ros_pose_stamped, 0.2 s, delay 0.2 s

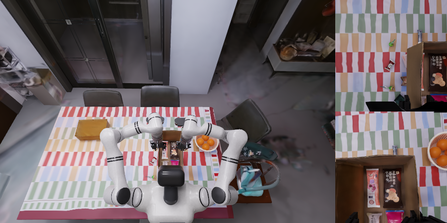R 283 -79 353, 3 3 -100, 0 -100 -3, 4. L 284 63 358, 0 -3 -100, 1 -100 3, 39. Camera -111 26 1373, 55 -1 -84, 0 -100 1
right_pose: {position: {x: 0.2829, y: -0.0791, z: 0.3531}, orientation: {x: -1.000, y: 0.001, z: -0.013, w: 0.016}}
right_gripper: {position: 0.0035}
left_pose: {position: {x: 0.2836, y: 0.0626, z: 0.3581}, orientation: {x: 1.000, y: 0.003, z: -0.001, w: 0.017}}
left_gripper: {position: 0.0386}

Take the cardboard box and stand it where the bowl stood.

right_gripper: {position: 0.0000}
left_pose: {position: {x: 0.2828, y: 0.0646, z: 0.3665}, orientation: {x: 1.000, y: 0.002, z: -0.004, w: 0.012}}
left_gripper: {position: 0.0407}
